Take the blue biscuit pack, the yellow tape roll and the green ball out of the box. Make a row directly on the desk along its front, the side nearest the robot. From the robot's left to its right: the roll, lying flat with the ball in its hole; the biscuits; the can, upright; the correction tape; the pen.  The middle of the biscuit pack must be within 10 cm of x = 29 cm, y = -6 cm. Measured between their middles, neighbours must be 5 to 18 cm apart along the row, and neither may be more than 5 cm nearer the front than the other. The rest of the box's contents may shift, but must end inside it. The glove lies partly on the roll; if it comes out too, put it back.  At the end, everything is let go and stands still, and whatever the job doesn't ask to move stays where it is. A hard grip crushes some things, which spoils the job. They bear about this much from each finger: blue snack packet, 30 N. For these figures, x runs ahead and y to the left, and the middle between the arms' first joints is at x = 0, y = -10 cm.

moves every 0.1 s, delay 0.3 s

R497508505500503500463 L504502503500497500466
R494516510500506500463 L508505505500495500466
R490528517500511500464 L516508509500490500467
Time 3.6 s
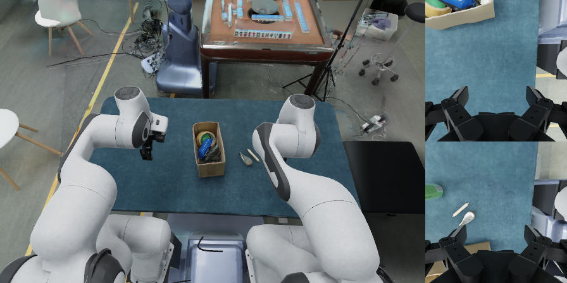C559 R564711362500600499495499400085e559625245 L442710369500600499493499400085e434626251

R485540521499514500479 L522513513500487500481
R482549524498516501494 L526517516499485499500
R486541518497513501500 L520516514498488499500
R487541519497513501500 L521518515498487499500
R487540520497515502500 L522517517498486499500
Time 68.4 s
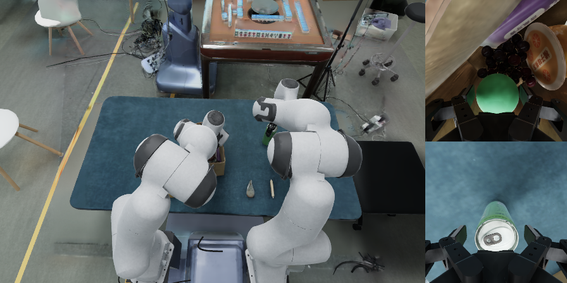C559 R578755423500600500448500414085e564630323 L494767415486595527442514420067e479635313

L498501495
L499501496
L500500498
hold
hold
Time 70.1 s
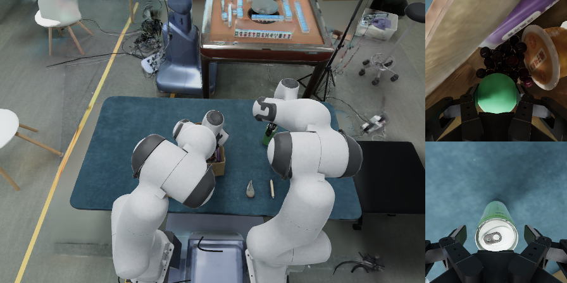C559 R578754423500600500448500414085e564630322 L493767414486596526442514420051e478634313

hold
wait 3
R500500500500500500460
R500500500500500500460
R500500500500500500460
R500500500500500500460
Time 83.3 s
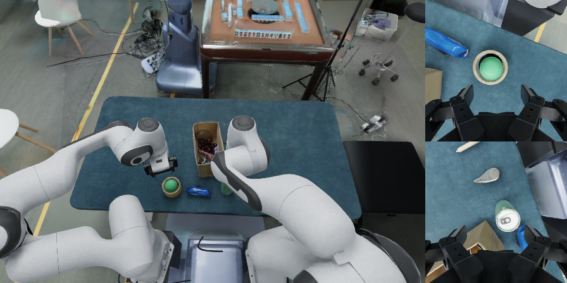C559 R525730357500600500455500410085e564622253 L448745357498599490405495468070e367657280

hold
hold
hold
hold
hold
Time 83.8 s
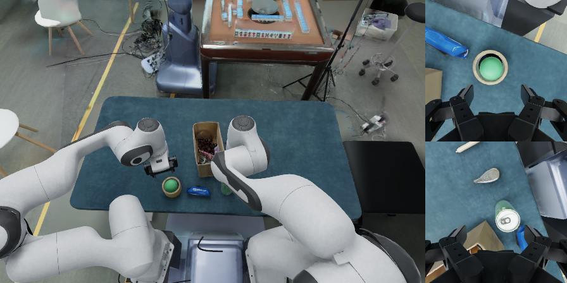C559 R525730357500600500456500410085e564622253 L448745357498599490405495468070e367657280

done
